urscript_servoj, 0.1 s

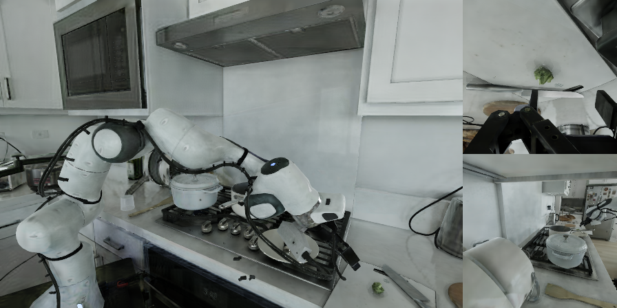R joints -38 28 -1 -97 27 162 -38, 634 -510 96, 56 -28 -78, 42 91 -2, 62. Camera 69 -796 477, 54 83 -17, 84 -55 0
servoj([-0.6580, 0.4812, -0.0198, -1.6975, 0.4638, 2.8357, -0.6633])
rq_move(73)

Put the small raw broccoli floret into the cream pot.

servoj([-0.6907, 0.5530, 0.0024, -1.6104, 0.4849, 2.8246, -0.6846])
rq_move(74)
